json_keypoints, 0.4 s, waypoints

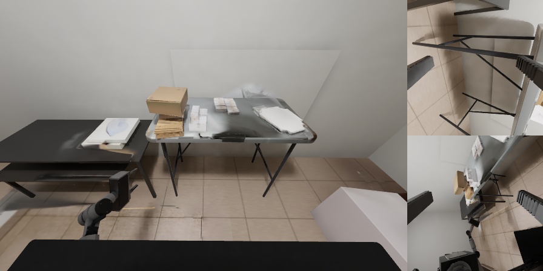R 307 -707 442, 70 60 -38, -16 -38 -91, 92. L 586 390 -106, 85 -6 -53, 52 -5 85, 92. Base. Head 0 40. Camera 140 1 590, 77 0 -64, 1 -100 0
{"right": {"points": [223.2, -779.6, 487.4, 316.7, -686.0, 492.8, 298.3, -728.7, 390.9]}, "left": {"points": [484.5, 398.0, -42.6, 615.6, 387.7, -58.2, 556.8, 393.1, -153.4]}, "base": [0.0, 0.0, 0.000], "head": [0.000, 0.696]}

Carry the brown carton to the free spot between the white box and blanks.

{"right": {"points": [316.7, -734.4, 391.9, 417.8, -650.3, 376.4, 369.8, -684.7, 281.2]}, "left": {"points": [484.6, 398.0, -42.2, 615.6, 387.6, -58.0, 556.8, 393.3, -153.1]}, "base": [0.0, 0.0, -0.002]}
